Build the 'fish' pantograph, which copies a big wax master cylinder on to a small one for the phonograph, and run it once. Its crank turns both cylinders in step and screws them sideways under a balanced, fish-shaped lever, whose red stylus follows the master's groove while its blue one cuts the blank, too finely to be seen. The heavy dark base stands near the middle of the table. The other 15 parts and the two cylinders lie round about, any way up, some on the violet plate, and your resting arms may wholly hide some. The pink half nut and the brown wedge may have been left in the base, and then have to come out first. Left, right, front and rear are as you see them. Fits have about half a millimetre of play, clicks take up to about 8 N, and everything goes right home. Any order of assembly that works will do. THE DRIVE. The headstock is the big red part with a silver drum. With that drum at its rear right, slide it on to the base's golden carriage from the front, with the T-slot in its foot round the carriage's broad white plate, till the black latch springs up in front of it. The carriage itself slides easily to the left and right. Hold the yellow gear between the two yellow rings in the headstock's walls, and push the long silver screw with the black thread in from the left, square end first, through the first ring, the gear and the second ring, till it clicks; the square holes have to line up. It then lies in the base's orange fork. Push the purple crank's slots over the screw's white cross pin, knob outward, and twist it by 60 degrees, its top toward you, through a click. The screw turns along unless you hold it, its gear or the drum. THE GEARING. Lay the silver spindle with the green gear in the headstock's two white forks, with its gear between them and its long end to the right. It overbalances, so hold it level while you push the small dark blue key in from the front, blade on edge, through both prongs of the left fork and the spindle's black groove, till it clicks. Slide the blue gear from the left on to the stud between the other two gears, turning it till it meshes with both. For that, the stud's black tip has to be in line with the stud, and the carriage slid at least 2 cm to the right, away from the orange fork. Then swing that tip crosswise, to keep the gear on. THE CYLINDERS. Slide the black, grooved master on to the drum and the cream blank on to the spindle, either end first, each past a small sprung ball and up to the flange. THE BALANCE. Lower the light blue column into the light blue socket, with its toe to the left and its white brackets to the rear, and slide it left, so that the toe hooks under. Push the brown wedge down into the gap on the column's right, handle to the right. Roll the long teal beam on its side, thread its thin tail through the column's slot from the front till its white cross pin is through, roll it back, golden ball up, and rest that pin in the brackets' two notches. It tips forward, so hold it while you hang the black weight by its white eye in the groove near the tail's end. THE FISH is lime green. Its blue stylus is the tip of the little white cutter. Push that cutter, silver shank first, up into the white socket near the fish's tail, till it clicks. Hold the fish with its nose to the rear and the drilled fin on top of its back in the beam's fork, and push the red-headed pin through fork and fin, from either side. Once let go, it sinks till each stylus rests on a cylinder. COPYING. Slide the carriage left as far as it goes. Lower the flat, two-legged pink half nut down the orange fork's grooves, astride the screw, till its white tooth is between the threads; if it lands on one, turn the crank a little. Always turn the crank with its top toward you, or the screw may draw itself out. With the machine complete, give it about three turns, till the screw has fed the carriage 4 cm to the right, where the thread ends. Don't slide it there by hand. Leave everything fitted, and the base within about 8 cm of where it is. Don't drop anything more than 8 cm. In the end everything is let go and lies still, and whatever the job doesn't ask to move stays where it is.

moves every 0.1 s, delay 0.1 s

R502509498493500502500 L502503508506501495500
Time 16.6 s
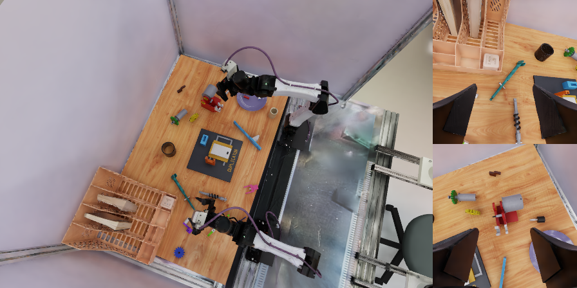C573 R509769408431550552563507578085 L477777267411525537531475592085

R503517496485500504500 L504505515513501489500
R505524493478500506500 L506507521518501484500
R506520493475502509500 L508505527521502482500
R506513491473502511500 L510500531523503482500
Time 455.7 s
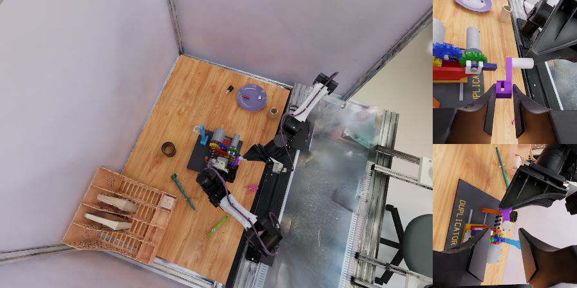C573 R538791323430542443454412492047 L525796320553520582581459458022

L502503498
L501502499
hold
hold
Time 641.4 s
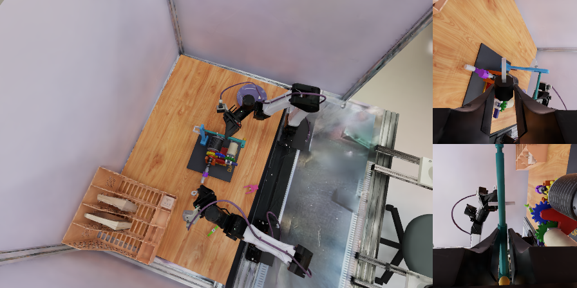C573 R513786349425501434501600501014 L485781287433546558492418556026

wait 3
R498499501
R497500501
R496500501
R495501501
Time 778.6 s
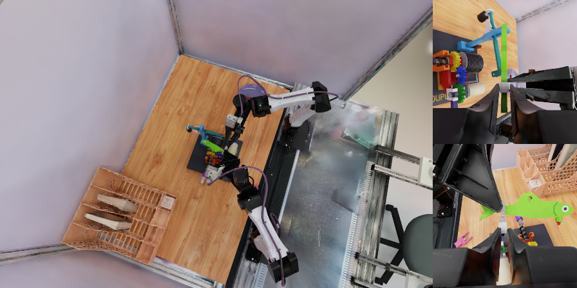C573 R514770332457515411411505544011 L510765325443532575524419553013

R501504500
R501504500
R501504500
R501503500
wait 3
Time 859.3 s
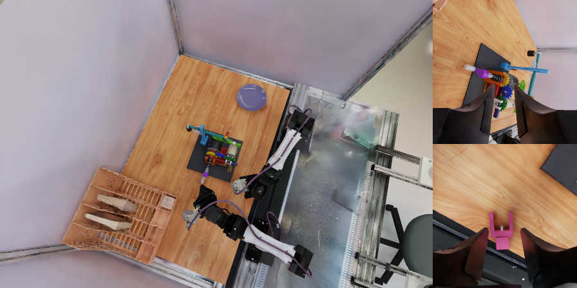C573 R544830295453587488475500597054 L485781287433546559492418556027

R501516498501497498500
R501512497
R501510498
R501509498
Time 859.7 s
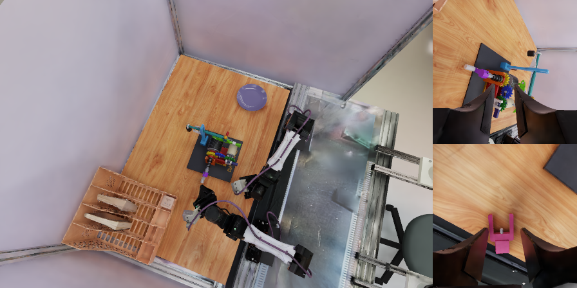C573 R544832295453587488474500597054 L485781287433546559492418556027

R501509498
R502509499501498498500
R501508499
R501505499
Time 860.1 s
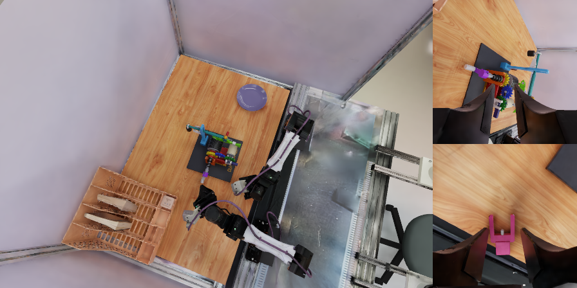C573 R544833294454588487473500596054 L485781287433546559492418556027

R500502499
hold
hold
hold
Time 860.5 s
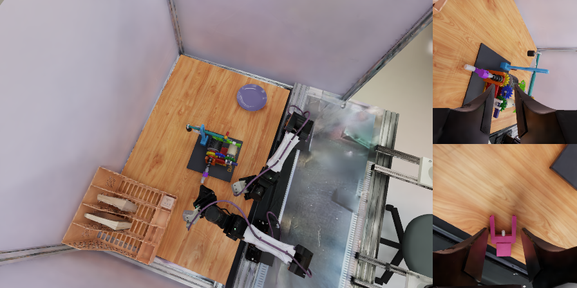C573 R545834294455588487472500596054 L485781287433546559492418556027

R500501501500500500460
R500500501500500500460
R500501501500500500460
R500501502500501500462
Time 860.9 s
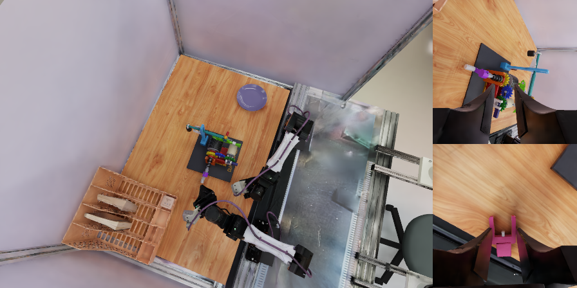C573 R545834294455588487472500596039 L485781287433546559492418556027

R500501502500501500461
R500501502500501500461
R500494502
R500487502
R501474502
R501461502
R500461501
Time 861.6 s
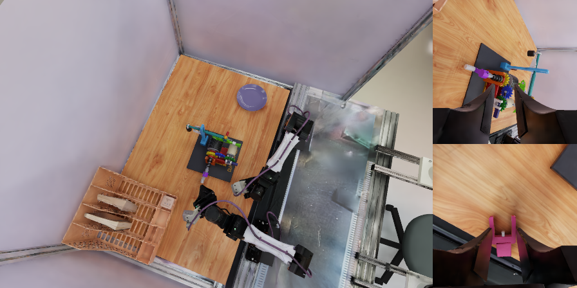C573 R545834295455589488472499596039 L485781287433546559492418556027

R498463497
R497468495496500502490
R497473495496500502490
R496475493496500503490
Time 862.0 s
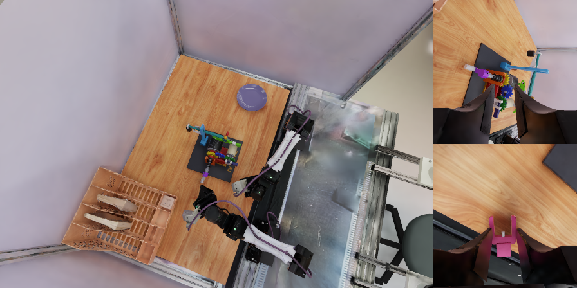C573 R546831296457590491472496596039 L485781287433546559492418556027

R495474492495500503490
R494476492495500503490
R496483495496500503490
R498493498
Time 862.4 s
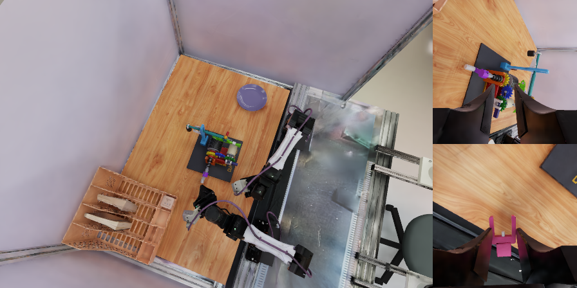C573 R545825294455589487472499596039 L485781287433546559492418556027

R500502501
R500505502
R500505502
R500505502
R500505502
R500505501
R500505501
R500505502
R500505501
R500505501
R500504501 L503499506495504504531
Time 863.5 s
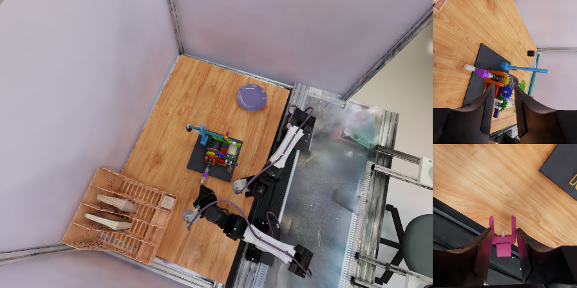C573 R545823294454588486472501596039 L485781287433546559492418556027

R500504501 L506498511490509509531
R500503501 L508497515486513513523
L509495518483515516500
L507492517482515518500
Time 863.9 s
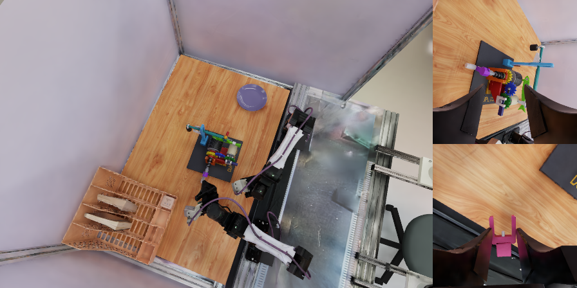C573 R545824294455588487472500596039 L488782290436546561502421561057

L506489517482515520500
L505488516482515521500
L505489515482515521500
L505489515482515521500
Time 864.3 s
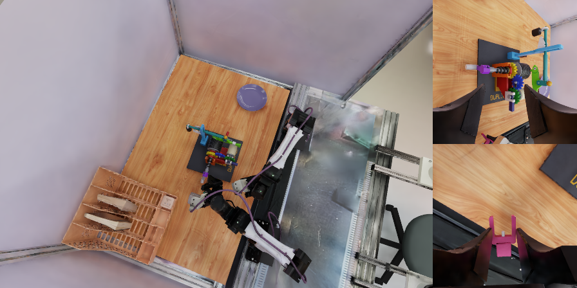C573 R545824294455588487472500596039 L492781296439545565525433570057

L505489514482514521500
L506488514483514522500
L506487514483514522500
L506487514483514522500
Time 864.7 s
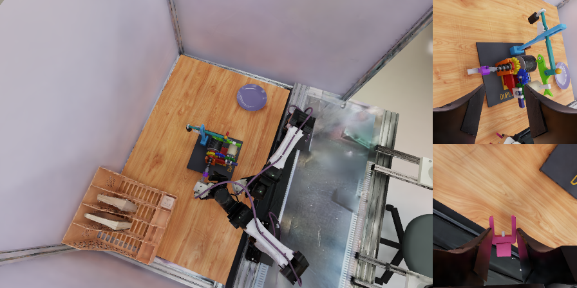C573 R545824294455588487472500596039 L496779301442544568547450573057

L506486515483514522500
L506485515484514523500
L507485514484514523500
L507485513485514523500
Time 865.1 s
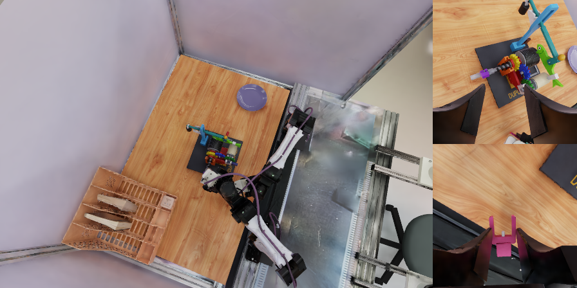C573 R545824294455588487472500596039 L500777306445544571566471569057

L508483514485514523500
L508483514485514523500
L509482514485514524500
L509482514486514524500
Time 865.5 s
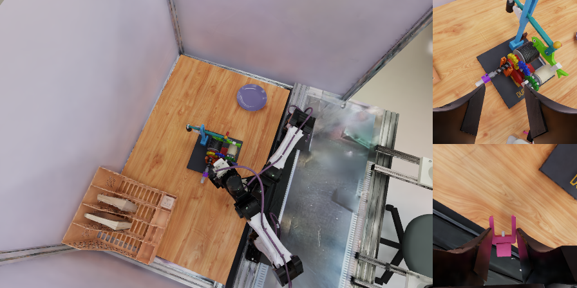C573 R545824294455588487472500596039 L504775310448542574580493560057

L510482513486513524500
L510481513487513524500
L511479513487513525500
L511479513488513525500
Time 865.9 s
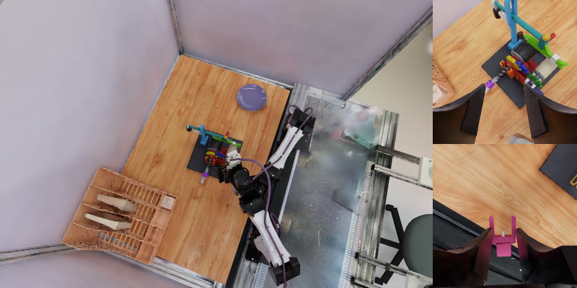C573 R545824294455588487472500596039 L509772315451541577587517546058

L512478513488513525500
L511479512489512523500
L510480511490510522500
L507482509491508519500
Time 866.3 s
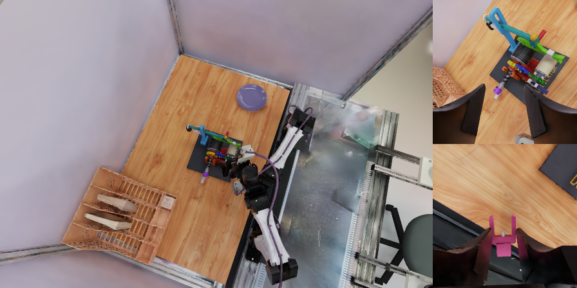C573 R545824294455588487472500596039 L515768318455539580587539530058

L506483507492507517500
L502486505495504512500
L500488503497502508500
L499490502498500505500
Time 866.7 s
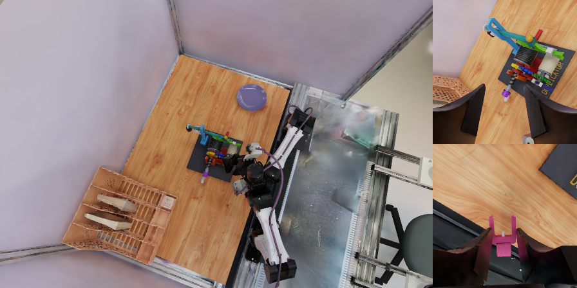C573 R545824294455588487472500596039 L517766320456538581583552520058

L499490502499500504500
L499491503
L500491503
L500492503
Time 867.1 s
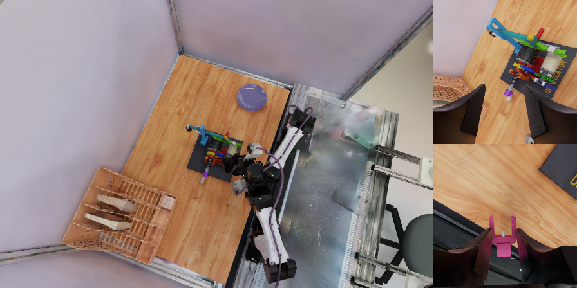C573 R545824294455588487472500596039 L517765320455538581582554519058

L500495502
L499498500
hold
hold
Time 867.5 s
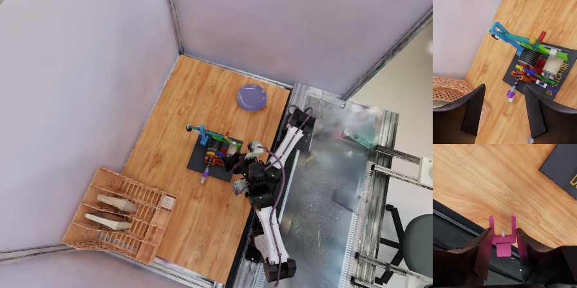C573 R545824294455588487472500596039 L517763321455537581581555520058

hold
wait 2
R500495514499507499490
R500489529499513499490
R500486536498516499490
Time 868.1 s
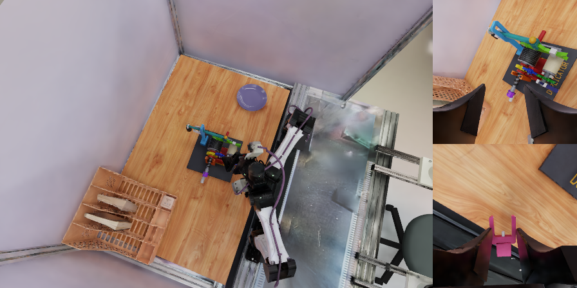C573 R545825296455589488473499596039 L517763321455538581581556519058

R500476542496520500490
R501472542495522502490
R503476538495520501490
R505481542497521501490
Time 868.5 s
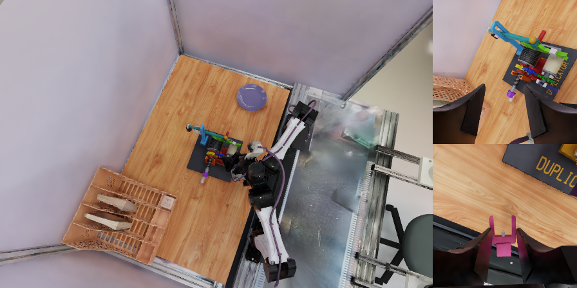C573 R545821307454588494490501599039 L517763321455538581581556519058

R507484544497522500490
R508486541497520500490
R509486543497521500490
R510487544497522501490
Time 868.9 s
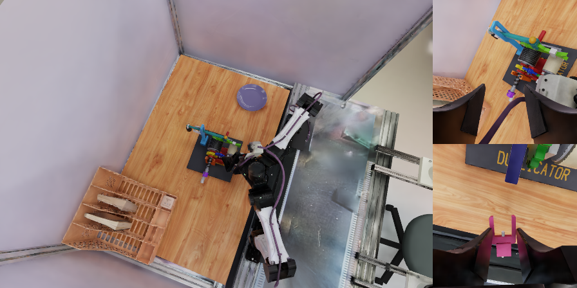C573 R546818319453588501509504600039 L517763321455538581581556519058

R510490539498520501490
R513492542498522501490
R514493543498523501490
R513494539498520501490
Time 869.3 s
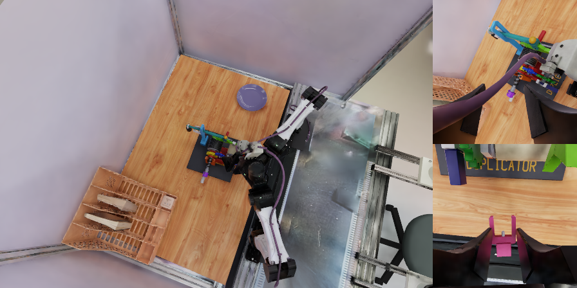C573 R548816330453588507527507596039 L517763321455538581581556519058

R515495542498522501490
R517497543498523502490
R516499536498520501490
R513497533496521500490
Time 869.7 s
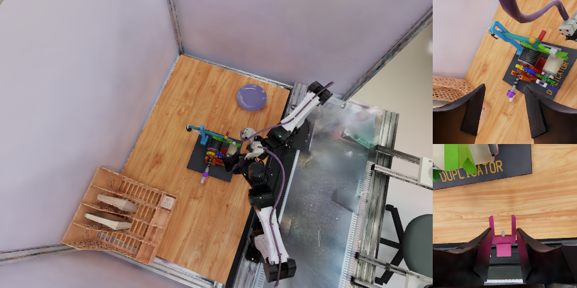C573 R552815341453587514545510589039 L517763321455538581581556519058

R509495528493523499490
R502491516489523496490
R498488504484522494490
R490483485479516492490
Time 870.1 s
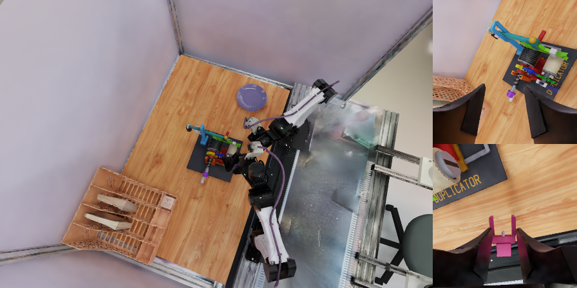C573 R553814350456588519563516576039 L517763321455538581581556519058

R481475470475512492490
R481475468478507494490
R477473464476505494490
R473470463473504493490
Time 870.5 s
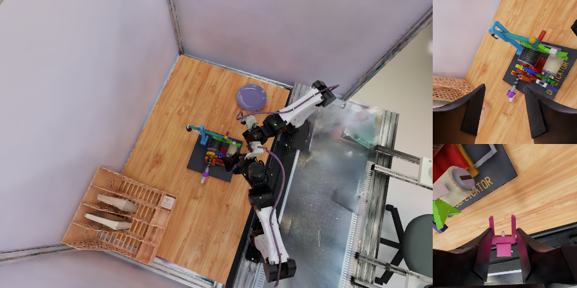C573 R547809345462592509574524563039 L517763321455538581581556519058

R462463461469505494490
R457458461467505495490
R455456462466504497490
R453453464465503498490
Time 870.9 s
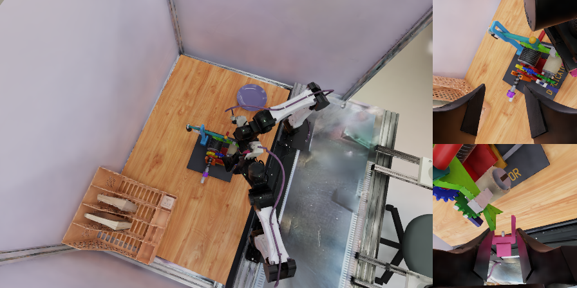C573 R534802338467594491580533551039 L517763321455538581581556519058

R450450469465502500490
R448447473464501501490
R451446478466499502490
R455447481467498503490
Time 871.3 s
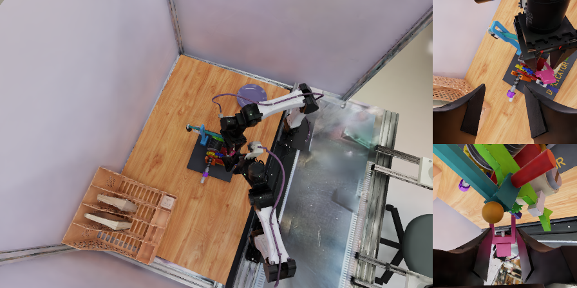C573 R518792334467589469583543535039 L517763321455538581581556519058

R463451485470497504490
R470454487473497504490
R482463487479496504490
R491469486484496504490
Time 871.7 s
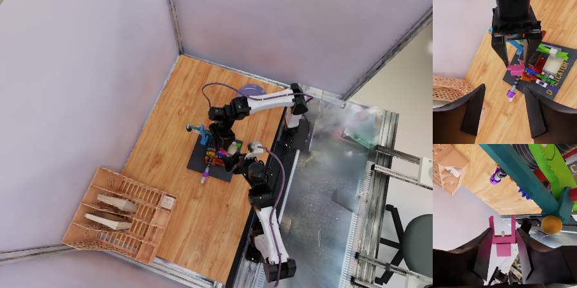C573 R505784334465581453583550523039 L517763321455538581581556519058

R498475486488496503490
R500477487490496503490
R500478489491497503490
R499478489491497503490
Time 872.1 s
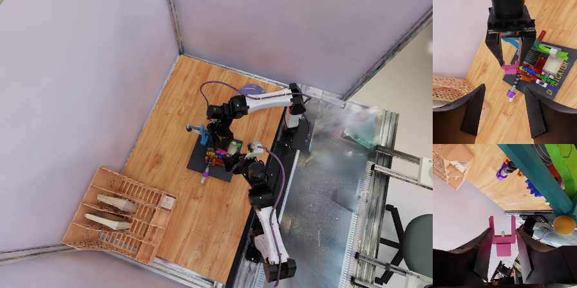C573 R504782333465578448583552521039 L517763321455538581581556519058

R499480490492497503490
R500484492494497502490
R501491495496498501490
R501497498
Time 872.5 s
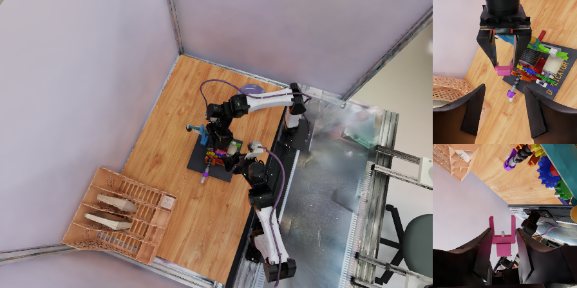C573 R503777330463574443581555520039 L517763321455538581581556519058

hold
R501503501
R500503501
R500503501
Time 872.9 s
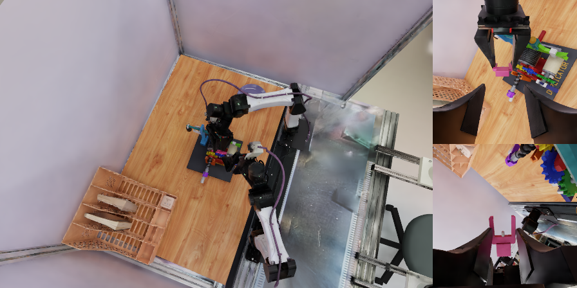C573 R504776330464572441581556519039 L517763321455538581581556519058

R500503501
R500503501
R500503501
R500503501
R500503501
R500503501 L495503505499499499500
R500503501 L491506510498498499500
R500503501 L490507512498498499500
R500503501 L490506512
R500503501 L491501510
R500503501 L492497509502499501500
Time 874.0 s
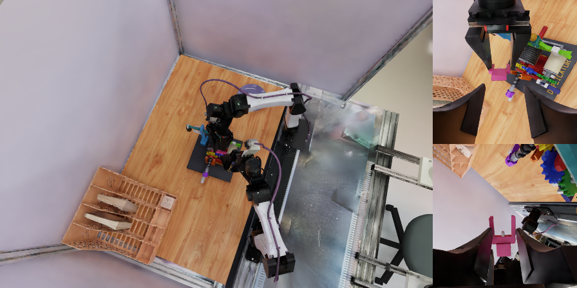C573 R504776330464572441581556519039 L514768323454542578581556518058

R500503501 L494496508
R500502501 L496498509
R500502501 L495497508
L493497509
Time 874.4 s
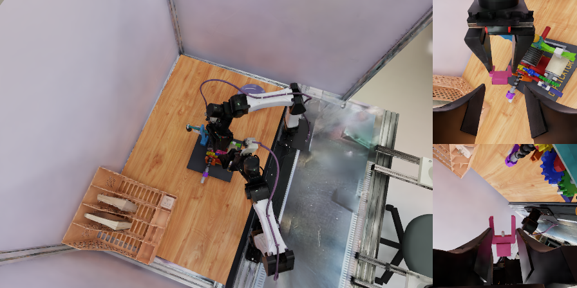C573 R504777330464573442581556519039 L513769324453542578581556519058

L493498509
L496498508
L499497507
L500496505
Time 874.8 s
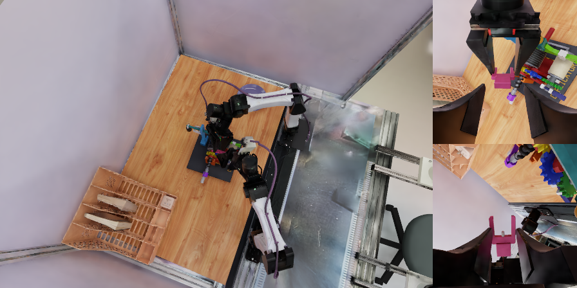C573 R504777330464573442581555520039 L511770325452541577580556520058

L500496505
L500497504
L500497504
L500498503
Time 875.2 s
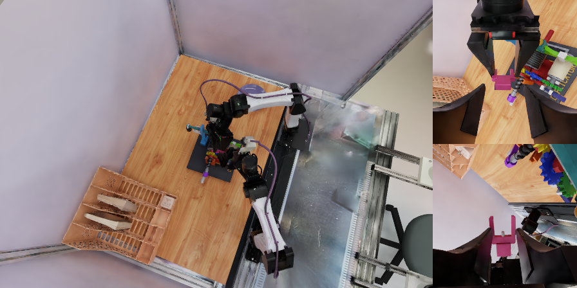C573 R504777330464573442581555520039 L511769326452541578581556520058

L500498502
L500497501
L500497500
hold
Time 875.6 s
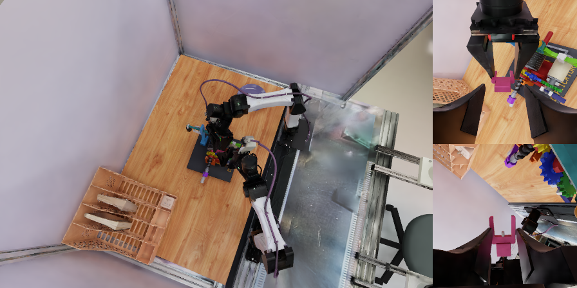C573 R504777330464573442581555520039 L511769327453540579581556520058

hold
hold
L500501499500500500460
L500501499500500500460
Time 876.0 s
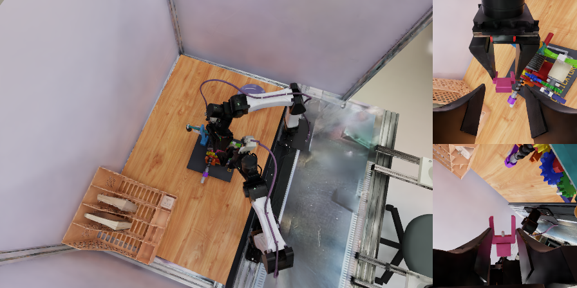C573 R504777330464573442581555520039 L511768327453540579581556520053

L500501499500500500460
L500501499500500500477
L500501499500500500478
L500501499500500500478
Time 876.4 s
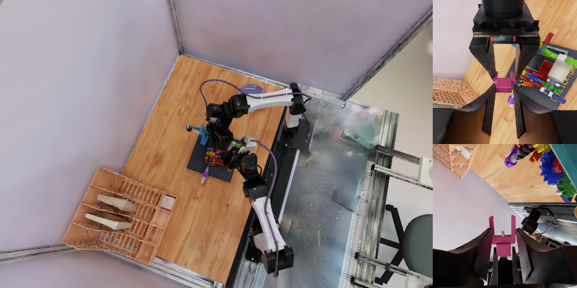C573 R504777330464573442581555519039 L511768327453540579581556520024

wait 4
R501500500500500500514
R501500500500500500511
R501500500500500500511
hold
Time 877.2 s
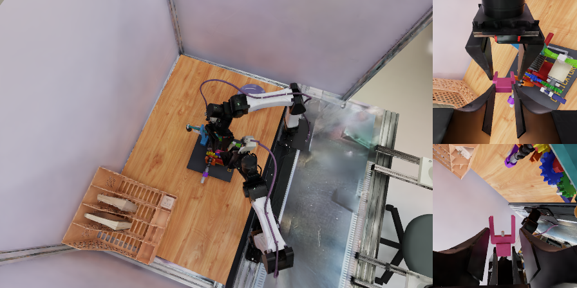C573 R504777330464573442581555519050 L511768327453540579581556520024

hold
hold
R501497505
R502493509
R505486521
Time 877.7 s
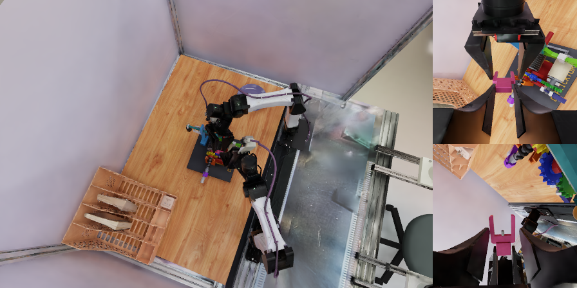C573 R504777331464573442581555519050 L511769327453540579581556520024

R508478529
R508476522
R507478510499497503500
R508485498499496502500
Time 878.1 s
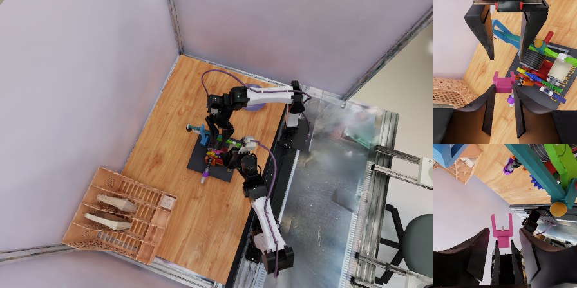C573 R504775340463574444583554517050 L511769327453540579581556520024

R507488494499496502500
R505487493499496503500
R504486493498496503500
R503487494498497503500
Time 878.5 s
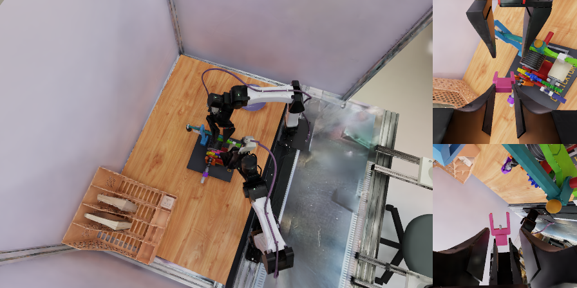C573 R505775340464575444583553518050 L511769327453540579581556520024

R502490496499498502500
R502495498
R502497498
hold
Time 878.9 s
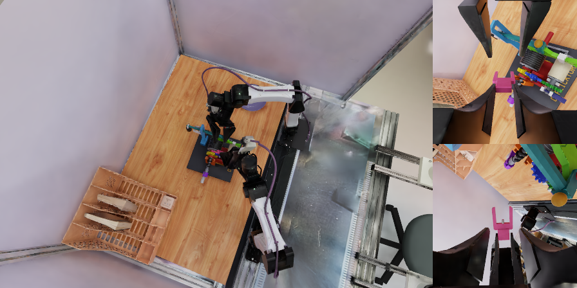C573 R505772339464573442581555519050 L511769327453540579581556520024

hold
hold
hold
hold
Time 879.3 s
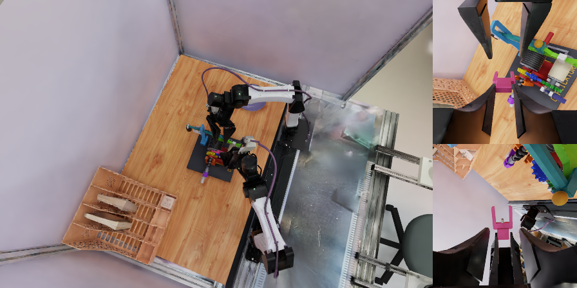C573 R505772339464573442581555519050 L511769327453540579581556520024

hold
R506499514502503504534 L494502503494502498490
R512498528503506508534 L488504507489504497490
R516500536505508509525 L484505509485506496490
R509505546506510511500 L483506510483508494490
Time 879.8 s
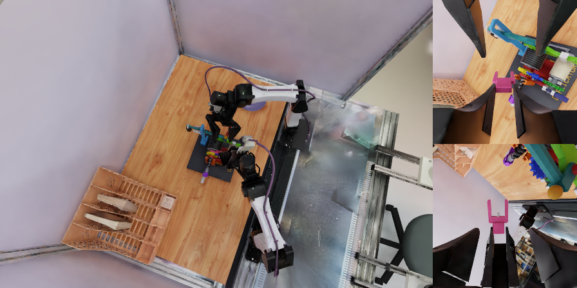C573 R509770341461572443580558519083 L509769327454543578581556517024

R499512550508511513500 L486510506481510492490
R493522550509510511500 L489512503481510491490
R492527551510511511500 L490515499481511489490
R492525552512511512500 L492518496481511487490
